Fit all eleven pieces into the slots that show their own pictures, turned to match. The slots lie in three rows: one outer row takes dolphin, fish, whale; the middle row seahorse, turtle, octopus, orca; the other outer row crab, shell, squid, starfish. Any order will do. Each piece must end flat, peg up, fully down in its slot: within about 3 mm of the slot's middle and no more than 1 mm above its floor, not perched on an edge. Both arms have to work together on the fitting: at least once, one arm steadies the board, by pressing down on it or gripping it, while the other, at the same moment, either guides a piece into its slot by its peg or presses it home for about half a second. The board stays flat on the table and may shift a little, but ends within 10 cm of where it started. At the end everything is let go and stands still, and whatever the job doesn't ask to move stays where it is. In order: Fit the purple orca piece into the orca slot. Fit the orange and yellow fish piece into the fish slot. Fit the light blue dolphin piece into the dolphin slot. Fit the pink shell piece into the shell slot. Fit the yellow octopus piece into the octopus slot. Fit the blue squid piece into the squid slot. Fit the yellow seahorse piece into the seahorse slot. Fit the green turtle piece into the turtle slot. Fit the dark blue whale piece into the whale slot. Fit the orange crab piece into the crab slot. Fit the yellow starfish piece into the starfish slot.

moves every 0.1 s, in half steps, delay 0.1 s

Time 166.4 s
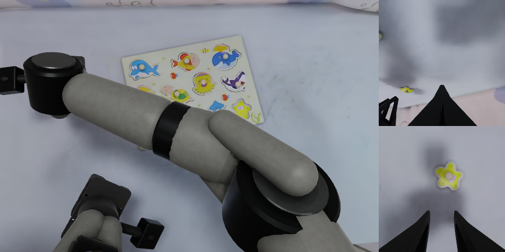C582 R444637284470595499496500600031e522556238 L463625232470594516455501411000e427516224

R444496497498516508500 L496502498
R454496502500516506500
R468500504500514504500
R472500503500510504500
R480496505502508504500e484512493
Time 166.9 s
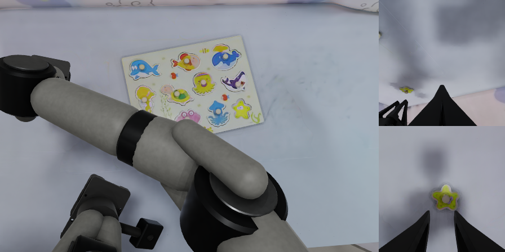C582 R434638283467594502510501600031e513560236 L463625232470594516455501411000e427516224

R488500505e492512496
R494504506
R492504506
R494502508
R492504506
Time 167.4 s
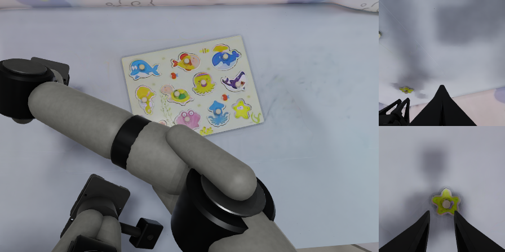C582 R433640283467594503512501599031e511562235 L463625232470594516455501411000e427516224

R492500508
R494498508
R494492508
R494492508
R494492508
R494492508
